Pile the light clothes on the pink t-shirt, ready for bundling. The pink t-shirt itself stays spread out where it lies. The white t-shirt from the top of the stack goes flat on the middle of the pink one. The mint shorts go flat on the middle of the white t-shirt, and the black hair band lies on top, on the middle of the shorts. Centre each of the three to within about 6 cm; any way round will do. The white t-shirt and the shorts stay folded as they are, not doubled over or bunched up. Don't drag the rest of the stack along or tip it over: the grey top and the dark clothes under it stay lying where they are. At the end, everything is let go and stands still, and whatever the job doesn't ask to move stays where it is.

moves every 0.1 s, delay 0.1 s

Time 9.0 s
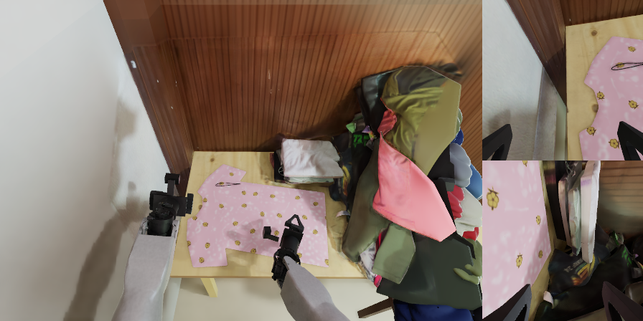C549 R554713358532526591509404525060e577651220 L442679367491559580599517499089e451651215 E500551

B520503500
B520503500
B520503500
B520503500
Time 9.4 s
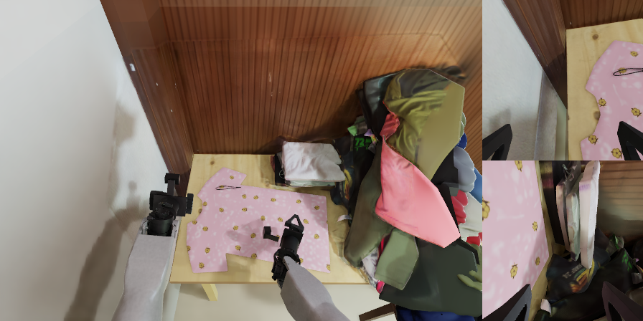C549 R556711356533526591509404525060e579649217 L445677365491559580599517498089e453649212 E500551

B520503500
B520503500
B520503499
B520504500
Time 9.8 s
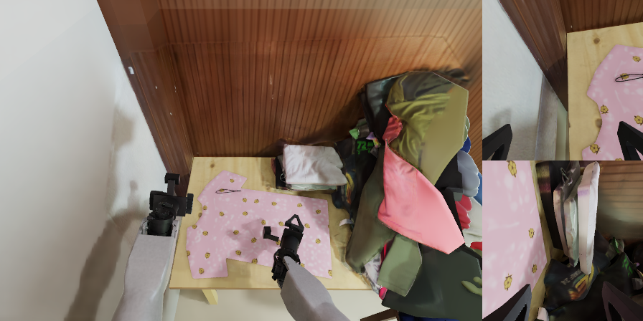C550 R556717353533526591509404525060e579655215 L445683362491559580599517498089e453654209 E500551

B521504500
B521504500
B521503500
B520503500
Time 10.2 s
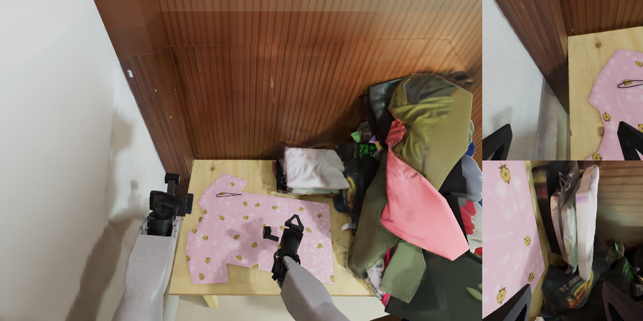C550 R554716355533526591509404525060e576654217 L443682365491559580599517498089e451654212 E500551

B520503500
B520503500
B520503500
B520503500
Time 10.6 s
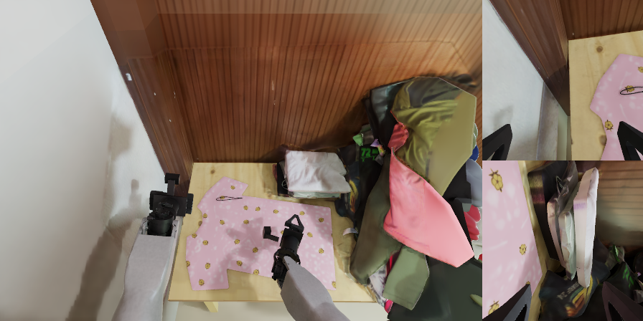C550 R550716353533526591509404525060e571654214 L439682363492559580599517498089e446654210 E500551

B520503500
B520503500
B520503500
B520503500
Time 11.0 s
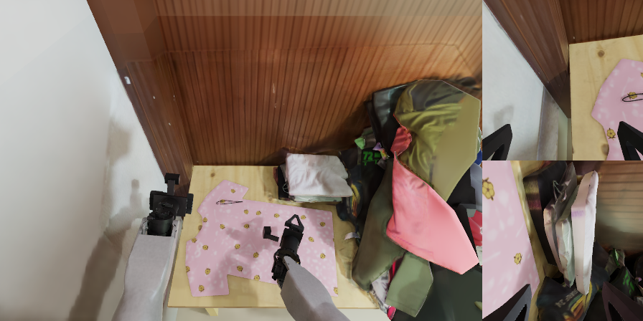C550 R550715356533526591509404525060e572653217 L439681365491559580599517498089e446652212 E500551

B521503500
B521503500
B521503500
B520503500
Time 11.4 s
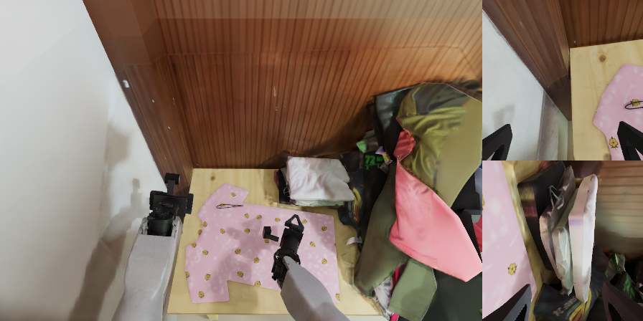C550 R550715356533526591509404525060e572653217 L439681365491559580599517498089e447653212 E500551

B520503500
B520503500
B520503500
B520503500
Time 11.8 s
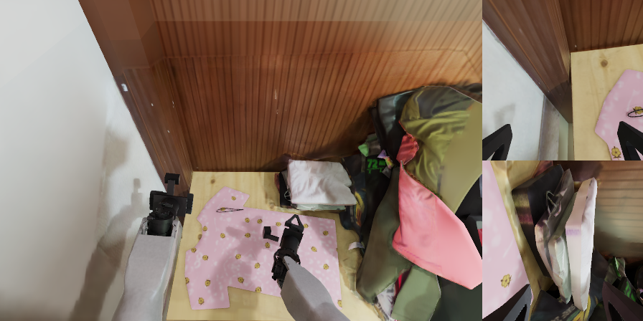C550 R552714353533526591509404525060e574652214 L441680363492559580599517498089e448652210 E500551

B515503500
B510502500
B506502500
hold
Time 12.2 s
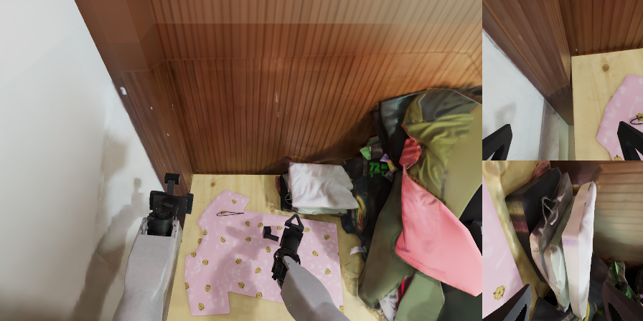C551 R550721354533526591509404525060e572659216 L439687363491559580599517498089e447659211 E500551

hold
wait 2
R501503514
R503504529
R502501530
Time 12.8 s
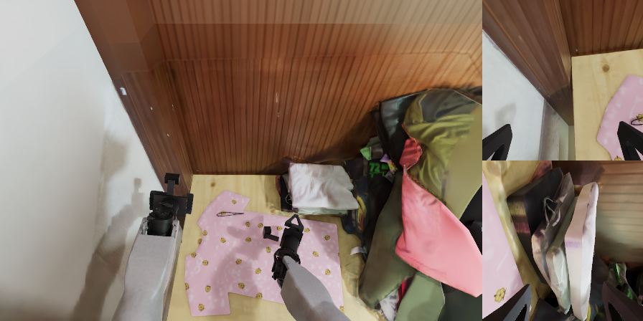C551 R550723356532527591508404526060e572659218 L439687363491559580599517498089e447659211 E500551

R504495532
R504498532e486496526
R504503531e484495527
R502501528
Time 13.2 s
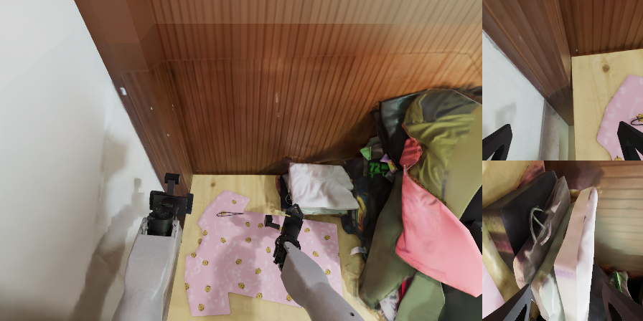C551 R553723368533526591508403525060e568657228 L439687363491559580599517498089e447659211 E500551

R498498527
R499497526
R501494524
R501491522
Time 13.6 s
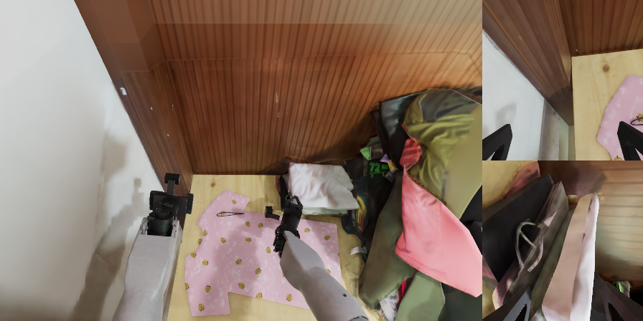C551 R553723377532526591508404525060e565655237 L439687363491559580599517498089e447659211 E500551

R501485516
R502481510500498500500
R506481506500491500500
R511485503500486500500
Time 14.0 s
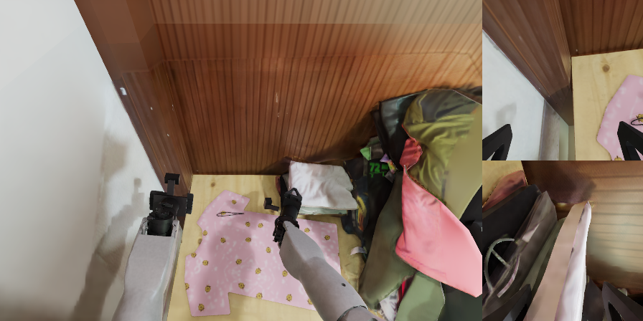C551 R551717383529527592509404525060e566654241 L439687363491559580599517498089e447659211 E500551

R521496500500486499500
R522502499500488498500
R515503499500489498500
R509501499500487499500
